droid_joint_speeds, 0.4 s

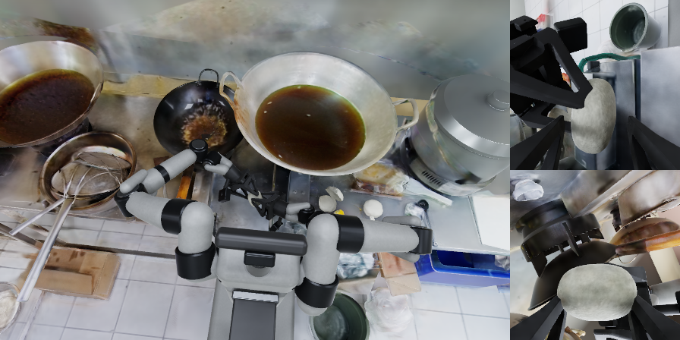R joints -46 68 -94 -131 -119 15 -3, 290 21 193, 46 83 -32, -71 56 43, 48. L joints -41 54 -50 -105 -29 -73 -38, 299 44 200, -36 -67 -64, 6 67 -74, 52. Camera -177 2 1185, 51 3 -86, 9 -100 1

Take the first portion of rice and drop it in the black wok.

[0.00, 0.00, 0.00, 0.00, 0.00, 0.00, 0.00, 0.48, 0.05, -0.03, -0.01, -0.04, -0.05, 0.06, -0.01, 0.42]
